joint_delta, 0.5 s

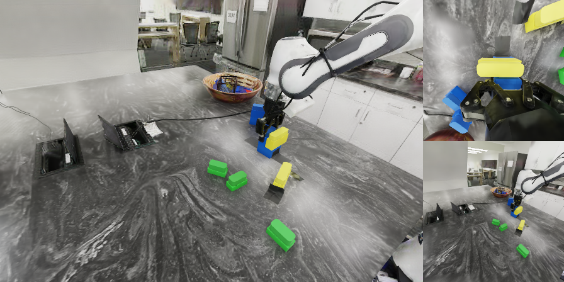R joints 5 6 -15 -124 2 131 4, 544 -95 61, 0 -1 -100, 29 96 0, 63. Camera 383 568 488, 43 -69 -58, -83 -55 4

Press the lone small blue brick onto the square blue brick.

R498502500504507495491524
